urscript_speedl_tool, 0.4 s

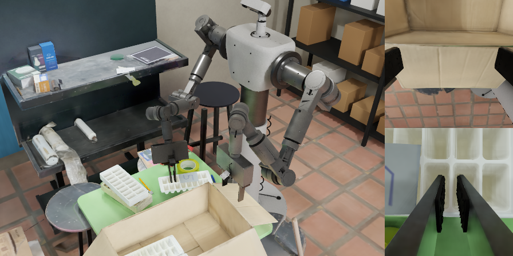R -90 1274 1439, 11 90 -43, -97 0 -25, 11. L 155 1090 1168, 1 100 0, -53 0 85, 94. Camera 1341, 0 56 83, 100 0 0

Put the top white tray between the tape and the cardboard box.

speedl(in_tool([-0.043, -0.006, 0.081, 0.00, -0.01, 0.00]), a=5) # right
rq_move(255) # right
speedl(in_tool([0.000, 0.000, 0.000, 0.00, 0.00, 0.00]), a=5) # left
rq_move(0) # left
